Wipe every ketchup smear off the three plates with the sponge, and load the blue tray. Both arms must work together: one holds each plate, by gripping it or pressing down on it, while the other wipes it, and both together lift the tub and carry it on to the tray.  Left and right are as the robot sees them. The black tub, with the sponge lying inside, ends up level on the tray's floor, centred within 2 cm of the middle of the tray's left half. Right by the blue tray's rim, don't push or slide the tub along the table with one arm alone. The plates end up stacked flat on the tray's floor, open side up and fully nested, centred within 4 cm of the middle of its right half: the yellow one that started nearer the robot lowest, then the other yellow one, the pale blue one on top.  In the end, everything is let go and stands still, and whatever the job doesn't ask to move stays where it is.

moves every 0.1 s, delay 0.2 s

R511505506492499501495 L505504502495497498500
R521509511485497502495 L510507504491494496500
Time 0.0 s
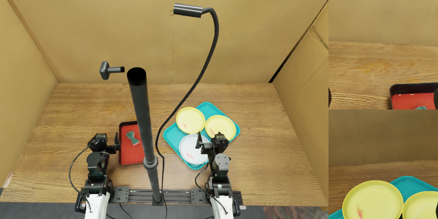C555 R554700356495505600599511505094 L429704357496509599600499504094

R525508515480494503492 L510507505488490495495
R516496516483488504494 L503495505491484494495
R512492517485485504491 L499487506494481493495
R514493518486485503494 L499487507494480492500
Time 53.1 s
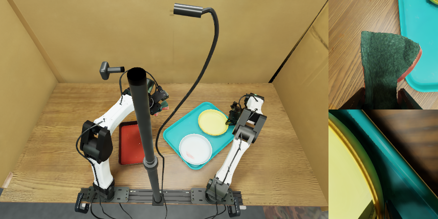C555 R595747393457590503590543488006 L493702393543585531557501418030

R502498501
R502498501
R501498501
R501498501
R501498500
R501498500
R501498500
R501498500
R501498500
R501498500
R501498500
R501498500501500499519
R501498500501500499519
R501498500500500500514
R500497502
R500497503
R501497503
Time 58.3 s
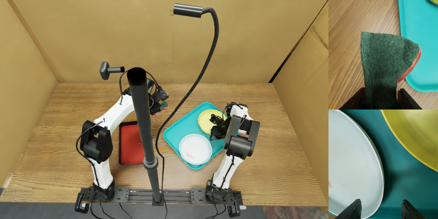C555 R567736362463592487587539531033 L493702393543585531557501418030

R499504498
R499503498
R500502499
hold
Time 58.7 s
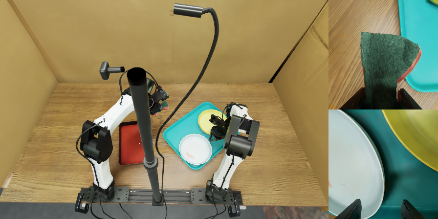C555 R567737361463592486586540530033 L493702393543585531557501418030

hold
hold
hold
hold
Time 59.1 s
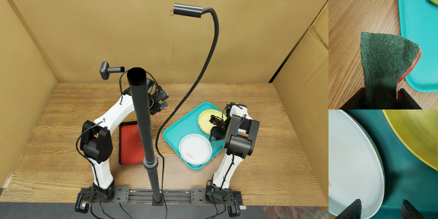C555 R567737361463592485586540530033 L493702393543585531557501418030

R497507496
R493514492
R490518490
R489517492
R492515497
R494514498
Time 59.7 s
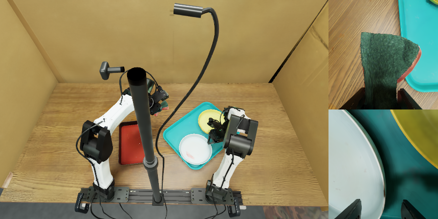C555 R564744359463592486586539533033 L493702393543585531557501418030

R496511499498503500486
R497507499498503500486
R498503499499502500487
R498501499499502500493
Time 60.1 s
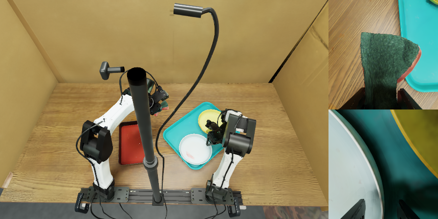C555 R563747359463592485586539533018 L493702393543585531557501418030

hold
hold
hold
hold
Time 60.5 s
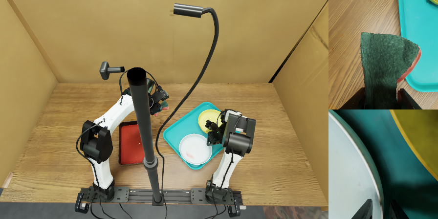C555 R563747359463592485586539532014 L493702393543585531557501418030

R499500500500502501487
R500500500500501501487
hold
hold
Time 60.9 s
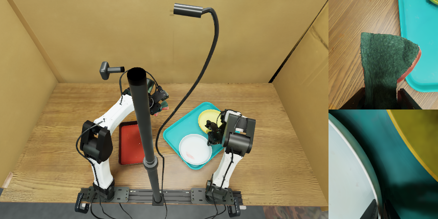C555 R563747359464592486587539531003 L493702393543585531557501418030

hold
R500494502 L513503493
R499488505 L525507485
R499488505 L524507485500500501490
R501479509 L522513480498498502490
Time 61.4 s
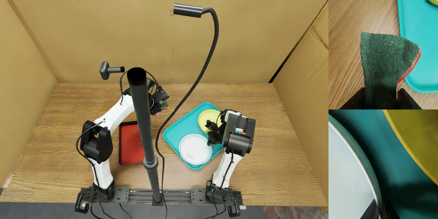C555 R563747359463592484586540530003 L497702392544584532556503417030

R501470511504500500498 L522515479498497503490
R502472513505500499498 L514514483498496502490
R502467515507500499498 L519514481498497502490
R502461515507500499498 L522515479498496502490
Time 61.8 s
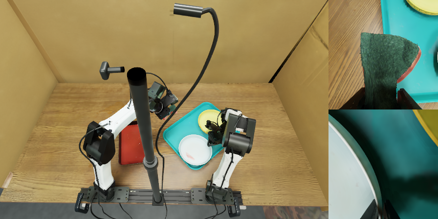C555 R562743357462590480586543528003 L507704386544584531554503416030

R502464516508500499498 L515513484498496502490
R504465515509504498498 L519517481498496503490
R504464511508508499498 L521520481498496503490
R504468510507508499498 L513520486498495504490
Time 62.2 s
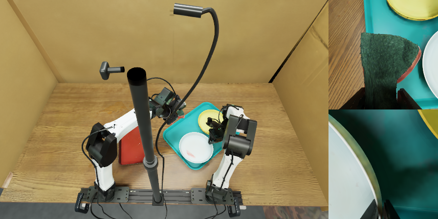C555 R562736357462591481586542528003 L517704379544583532554504416030

R506474511507513499498 L517525482496496504490
R508480509506517499498 L521528482496496505490
R506482507506516499498 L516527487496496504490
R505486504505517499498 L521523485497496504490
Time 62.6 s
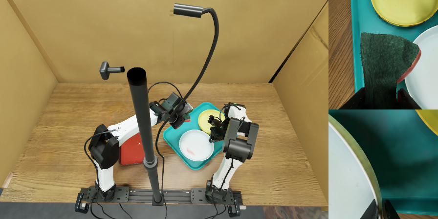C555 R564731358461591486589541519003 L524707372543585531554503416030

R505490501504519500498 L525518486499496503490
R505491501503517500498 L519514492500496502490
R505490500503518500498 L522514490500497502490
R505490501504518500498 L522513491501496501490
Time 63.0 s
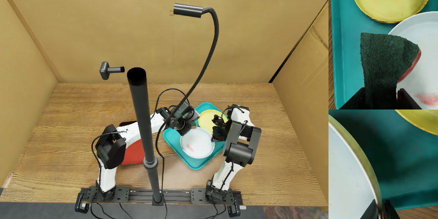C555 R565731357461592492592540506003 L531711366541586530554503416030

R505490501504517500498 L521512494501496501490
R503490503504511500498 L516517495500496502490
R501490504504507500498 L511519500500496502490
R501490504504504500498 L508520504500496501490
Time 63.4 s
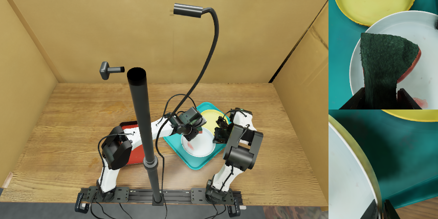C555 R567731356461592498592539492003 L538714362541586530555504416030

R501490505504503500498 L506517504501497501490
R501490505505502500498 L503516503
R501490505505502500498 L501517502
R501491504504501500498 L499521502499498503490
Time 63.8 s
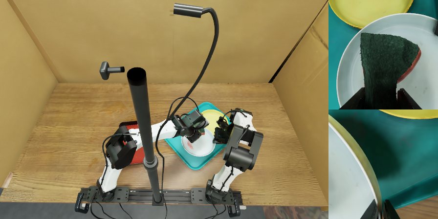C555 R566731356460592499591539490003 L541716362541585532556504417030

R500495503 L497525501498498504490
R500498502 L497526501498498504490
R501499502 L497524501499498504490
R501499501 L496522500499499504490
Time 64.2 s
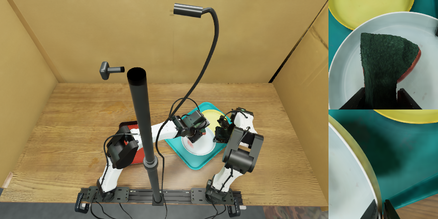C555 R566729357460592502591540491003 L542718363542585532556504417030

R501499501 L495521499499499504490
L494520499498499504490
L493521498498499505490
L493520498498499505490
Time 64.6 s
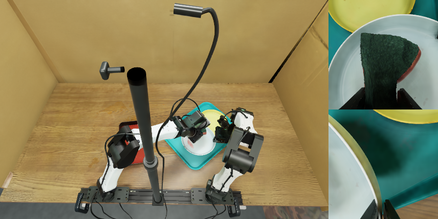C555 R567729357460592502591540491003 L543718364543584533557504418030

L493520498498499505490
L493518498498499504490
L495512498499499503490
L498505500
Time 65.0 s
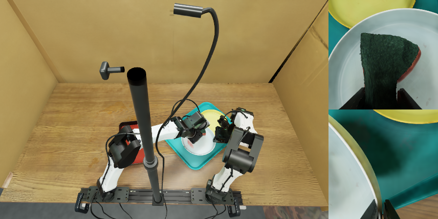C555 R567729357460592502591540490003 L542722363540586532557504418030

hold
hold
hold
hold
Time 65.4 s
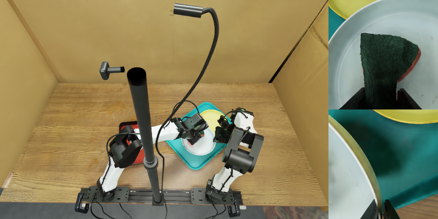C555 R567729357460592502591540490003 L541723363538587532557505418030

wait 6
L500503500
L500506500
L499507499
L499508499
L499508499
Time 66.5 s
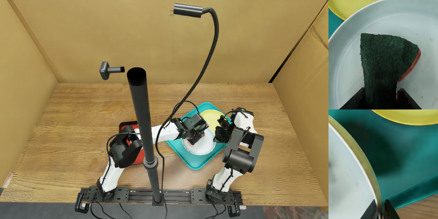C555 R567729357460592502591540491003 L541724363539586532557505418029

L499506500
L499507499
L499510499
L498510499
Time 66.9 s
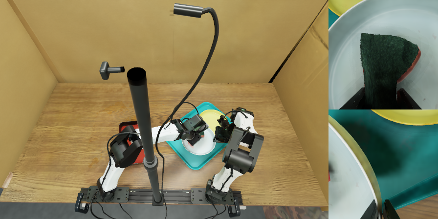C555 R567729357461592502591539491003 L542726363539586533557505418029

L497511499
R498499501 L497513499
R498499501 L496513499
R498499501 L496515499
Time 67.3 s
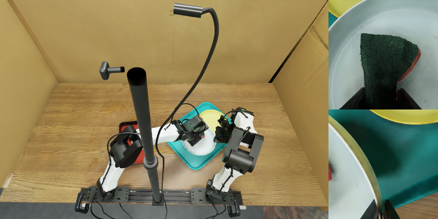C555 R567729357462592502592538491003 L542727363541585533557505418029

R497499501 L500500500500500500490
R497499501 L500500500
R497499501
R497499501
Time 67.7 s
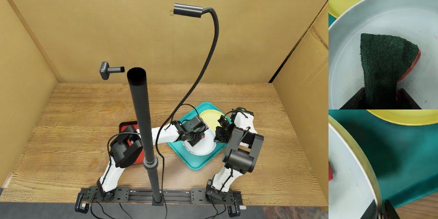C555 R568729357462593502592538491003 L542727363541585534557505418029

R497499501 L493502503
R497499501 L487505506
R497499501 L486505500
R497498500 L485504493
R497498500 L488503482
R497499501 L491504473498500503490
R498499501 L500505470498500503490
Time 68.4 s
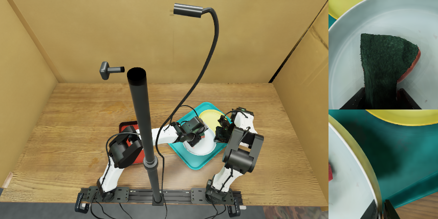C555 R567729357462592502592538491003 L542727363543583535557505418029

R498499501 L510505467497500502490
R499499502 L516505469496501501490
R498499502 L518505473495502501490
R497499502501502502498 L510505483495502500490
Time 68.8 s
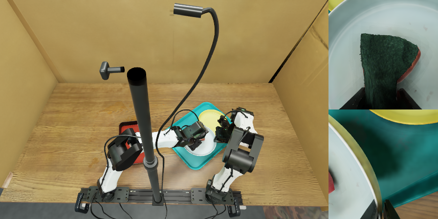C555 R568729356463593502592537492003 L543727357541583538559509419029

R498499502 L501506492496501500490
L492506500496501501490
L487507504495501501490
L485507505495502500490
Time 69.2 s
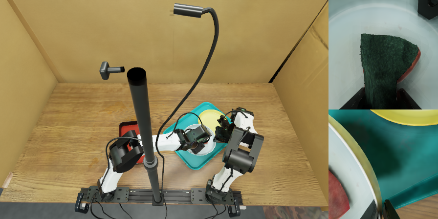C555 R567729357461592503591540491003 L545727354541583538558508419029

L483507505495502501490
R501500497 L484507505496502502490
R502501497 L486508507496501503490
R502501497 L487509509497501503490
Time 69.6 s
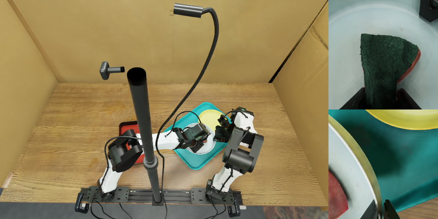C555 R567729358460591504591540489003 L544726356544583536557505418029

R502501497 L488508511497501503490
R502501497 L488508513498500504490
R501501497 L489508515498499504490
R501501497 L489508514499499504490
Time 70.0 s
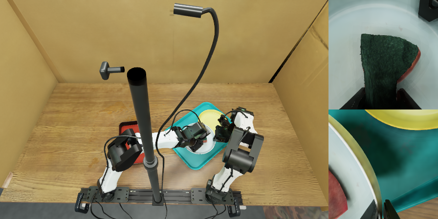C555 R567729358460592504591540489003 L544726356545583534556503417029

R502501497 L490508513499499504490
R502501497 L489508512500499504490
R501501497 L490508512500499504490
R501501497 L490508512500499504490
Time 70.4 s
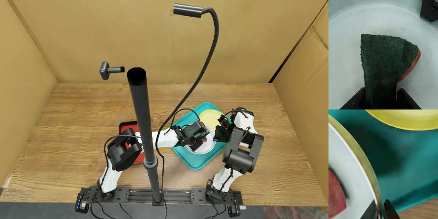C555 R567729358460592504591540490003 L544726357545583533556503417029

R501501497 L490508512499499504490
R500501497 L491508509499499504490
R500501498 L493507505499500503490
L495506503
